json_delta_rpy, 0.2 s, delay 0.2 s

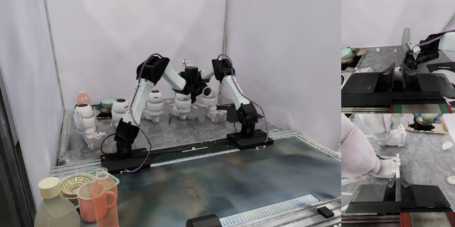R 456 -130 54, -8 95 -32, 100 9 0, 10. L 389 -108 205, 100 -9 0, -9 -100 0, 18. Camera -951 423 584, 88 -30 -37, -32 -95 0

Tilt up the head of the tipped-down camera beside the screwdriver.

{"right": {"grip": 0.00}, "left": {"position": {"x": -0.8, "y": 0.1, "z": 2.0}, "rotation": {"roll": -0.3, "pitch": -0.1, "yaw": -0.1}}}
